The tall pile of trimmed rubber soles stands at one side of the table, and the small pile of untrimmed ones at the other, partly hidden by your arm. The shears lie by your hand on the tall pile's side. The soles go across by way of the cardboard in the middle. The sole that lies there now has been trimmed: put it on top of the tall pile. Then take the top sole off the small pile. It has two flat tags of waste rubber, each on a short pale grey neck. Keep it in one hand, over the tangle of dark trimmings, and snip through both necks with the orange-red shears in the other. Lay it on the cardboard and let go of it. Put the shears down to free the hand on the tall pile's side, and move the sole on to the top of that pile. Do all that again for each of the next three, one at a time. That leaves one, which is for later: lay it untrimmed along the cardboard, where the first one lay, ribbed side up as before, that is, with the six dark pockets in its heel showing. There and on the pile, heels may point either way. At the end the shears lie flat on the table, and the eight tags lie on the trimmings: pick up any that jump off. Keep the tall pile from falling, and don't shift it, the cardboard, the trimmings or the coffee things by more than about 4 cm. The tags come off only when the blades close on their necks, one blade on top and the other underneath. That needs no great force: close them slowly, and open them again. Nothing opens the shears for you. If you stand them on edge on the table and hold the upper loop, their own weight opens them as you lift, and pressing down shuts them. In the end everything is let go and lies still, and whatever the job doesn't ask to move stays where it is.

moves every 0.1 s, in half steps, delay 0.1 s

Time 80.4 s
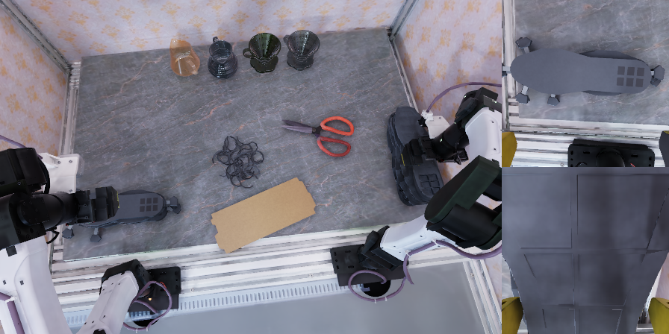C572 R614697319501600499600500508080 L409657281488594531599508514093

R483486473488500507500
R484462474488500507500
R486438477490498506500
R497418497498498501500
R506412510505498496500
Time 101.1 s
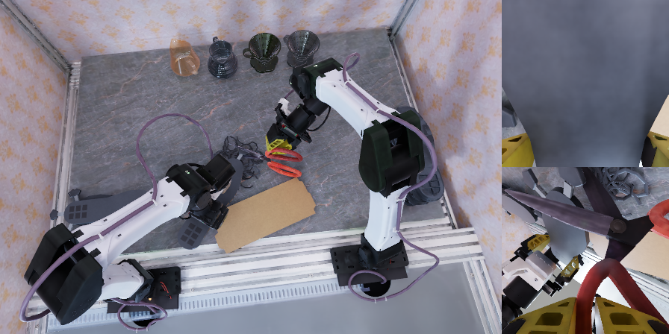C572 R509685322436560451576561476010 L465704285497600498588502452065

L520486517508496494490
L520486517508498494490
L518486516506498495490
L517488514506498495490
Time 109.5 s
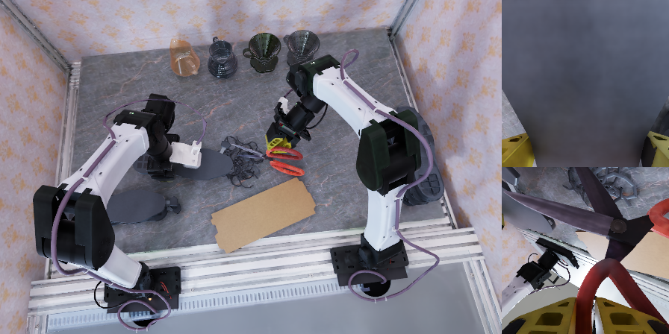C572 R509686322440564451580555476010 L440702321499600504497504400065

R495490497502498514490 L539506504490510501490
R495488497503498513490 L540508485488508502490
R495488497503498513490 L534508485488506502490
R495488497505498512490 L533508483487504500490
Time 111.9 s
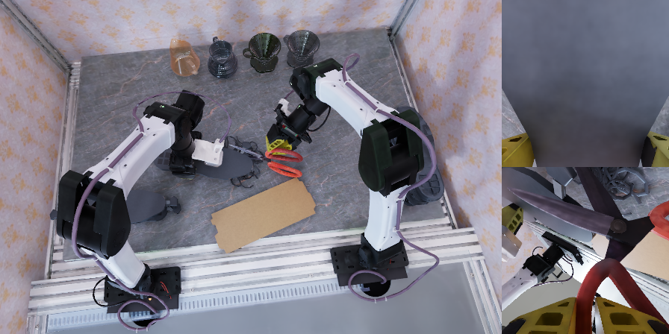C572 R509685321436559451575561476010 L453702322499600501492501400065

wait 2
R497498505504502507490
R494498508507502515490 L498498501
R497500505508502519490 L497498500
R504506499505500522490 L494496499
R509512495506500523490 L494496499
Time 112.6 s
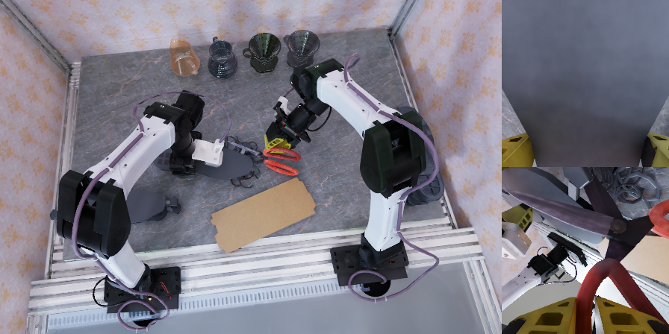C572 R508684322433557453572566478010 L453702321499600500492500400065

R510514494506500526490 L493496498
R512514493508498525490 L492494499
R512514493506498526490 L492494499
R512514493507498528490 L489494499
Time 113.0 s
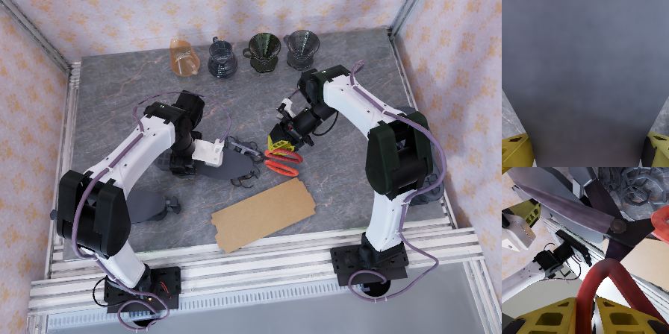C572 R509685322427551455564574478010 L453702321499600500492500400065

R511512491509498526490 L489494499
R511510491509498526490 L489494499
R511510491511498525490 L490494498
R509510492509496524490 L490494498
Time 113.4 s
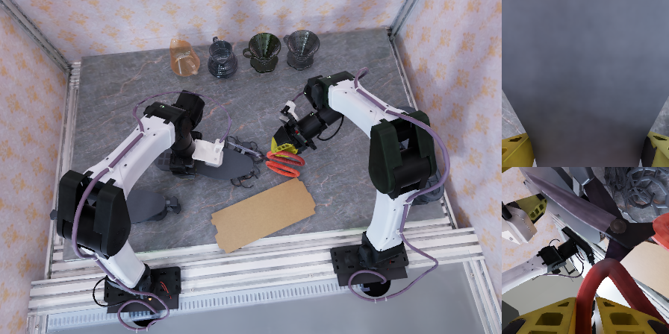C572 R511686321422545457556580480010 L453702321500600500492500400065

R509510492509496524490 L490494498
R506510492509496521490 L489494499
R505510493507498520490 L489494499
R503510495504500520490 L489494499
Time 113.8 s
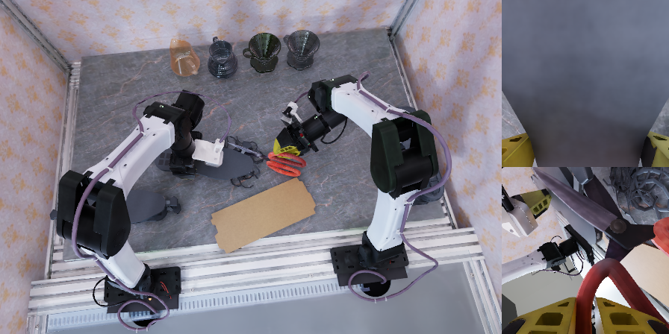C572 R513687320419541457551585485010 L454702321500600500492500400065

R502512496503500519490 L490496498
R502512496501500520490 L492498499
R500512497500500518490 L493500498
R502514496498502520490 L496500498
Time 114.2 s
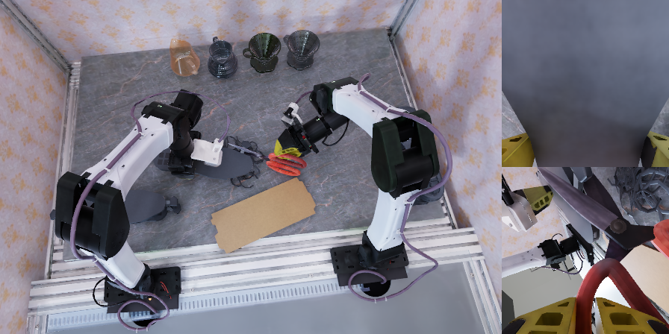C572 R513687320418539458547588489010 L453701321500600500492500400065

R502516496495502519490 L496504498
R502518496495502519490 L496504498
R500520497495502519490 L497506497
R500520497494502518490 L497506497
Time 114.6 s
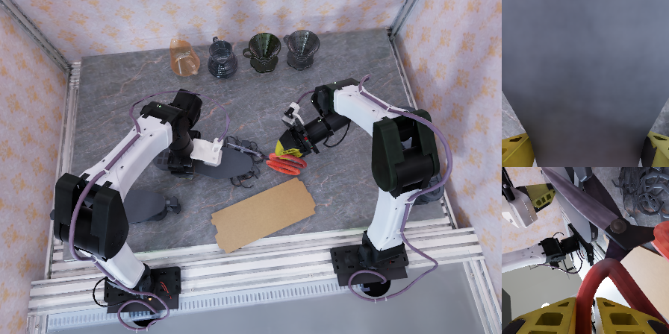C572 R514688320417536458543590492010 L453701321501600501492501400065

R502522496494502518490 L497506497
R502520496493502514490 L497506497
R500520497493502514490 L497506497
R500520497491504511490 L502504499
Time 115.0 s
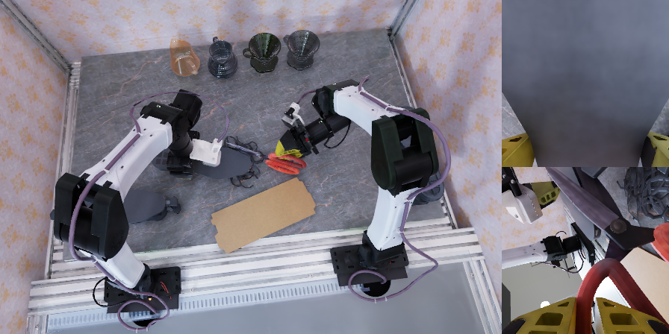C572 R513688320415533459539592494010 L452701321498600501492501400065

R503524495488502505490 L508500504
R505528493487502503490 L509500505
R505528493487502500490 L509500505
R505526491487502500490 L509500505
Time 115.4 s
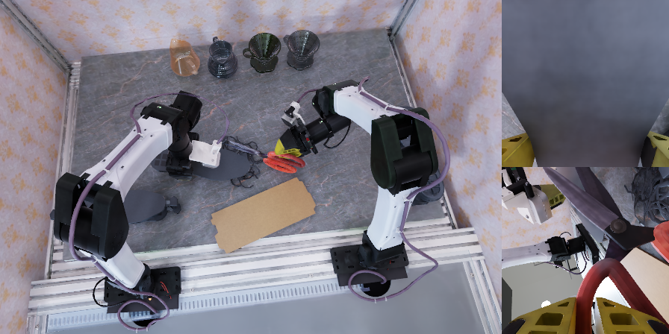C572 R513687321413530460535594494010 L451702320497600500492500400065

R505522491490500498490 L509500505
R504516492493498495490 L509500505
R502510496 L508500506
R505508496498498494490 L508500506
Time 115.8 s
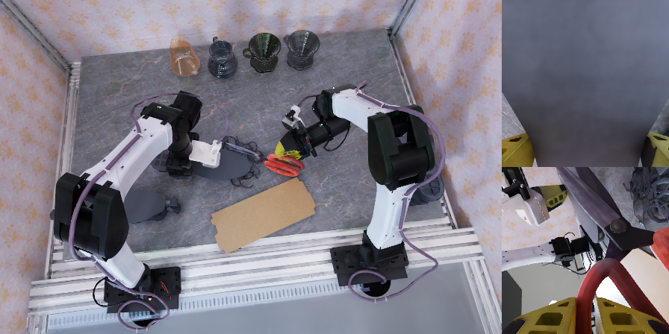C572 R513689320412527460533594490010 L451702320497600500492500400065

R505506496498498494490 L507500505
R505506496498498494490 L507498505
R503506495498498494490 L505500506
R505506496 L504500507
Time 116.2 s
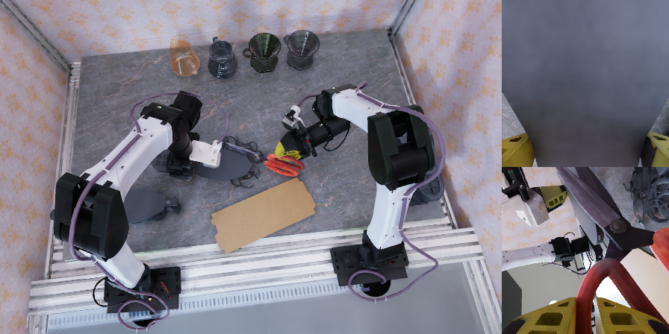C572 R513689320412527460533594490010 L452702320498600500492499400065

R505506496 L504498507
R505506496 L502498506
R505506496 L502498506
R503504497 L501498504
